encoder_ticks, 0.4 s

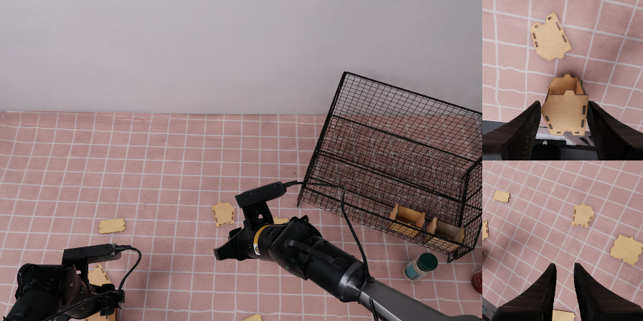R joints 47 92 -66 -1 38 27, 268 8 157, 30 36 -88, 42 -88 -22, 20. L joints -3 67 -31 -3 57 -9, 155 283 82, 0 0 -100, 13 -99 0, 51. Camera 18 8 939, 47 0 -88, 0 -100 1
2585,3096,1293,2035,2485,2354,20,2008,2813,1697,2009,2695,1941,51

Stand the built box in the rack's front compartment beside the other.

2585,3096,1293,2035,2485,2354,20,2008,2810,1694,2010,2700,1941,40
